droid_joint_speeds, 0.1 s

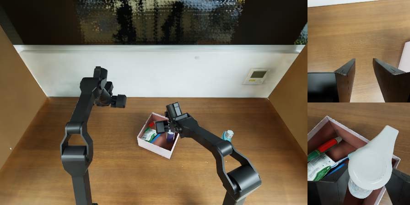R joints 24 104 72 -21 9 11, 437 -82 126, 60 10 -80, 16 -99 0, 40. L joints 0 122 124 -68 3 5, 499 235 218, 41 -4 -91, -10 -99 0, 27. Camera -48 12 826, 68 0 -73, 0 -100 0

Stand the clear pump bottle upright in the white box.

[0.00, 0.04, -0.02, 0.07, 0.00, 0.00, 1.00, 0.00, 0.00, 0.00, 0.00, 0.00, 0.00, 0.67]
